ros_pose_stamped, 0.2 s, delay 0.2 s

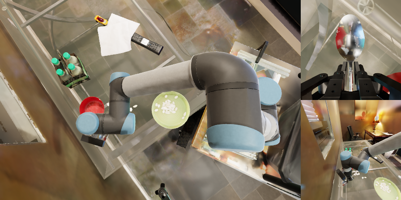R 539 394 26, -1 0 -100, 99 14 -1, 10. Camera 335 338 975, 7 -15 -99, -91 -42 0
pose: {position: {x: 0.5386, y: 0.3938, z: 0.0256}, orientation: {x: -0.655, y: -0.756, z: 0.003, w: 0.001}}
gripper: {position: 0.0103}

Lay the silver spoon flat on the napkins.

pose: {position: {x: 0.5477, y: 0.3350, z: 0.0849}, orientation: {x: -0.648, y: -0.761, z: 0.001, w: -0.001}}
gripper: {position: 0.0001}
